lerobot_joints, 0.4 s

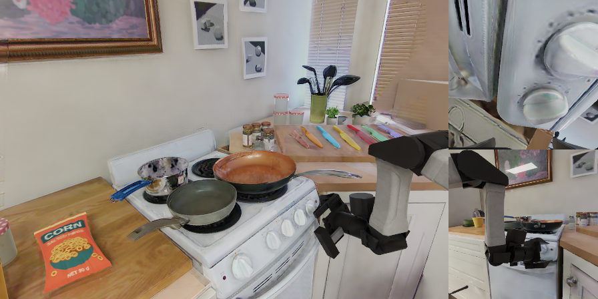R joints -31 163 70 76 -12 -116, 481 -294 -53, 91 -31 -28, 37 28 89, 74. Camera 150 441 438, 71 -62 -34, -68 -73 -7
{"j1.pos": -30.9, "j2.pos": 162.5, "j3.pos": 69.8, "j4.pos": 76.2, "j5.pos": -11.6, "j6.pos": -115.8, "grip.pos": 100}

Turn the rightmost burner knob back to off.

{"j1.pos": -27.5, "j2.pos": 162.1, "j3.pos": 69.5, "j4.pos": 76.1, "j5.pos": -11.9, "j6.pos": -116.0, "grip.pos": 100}
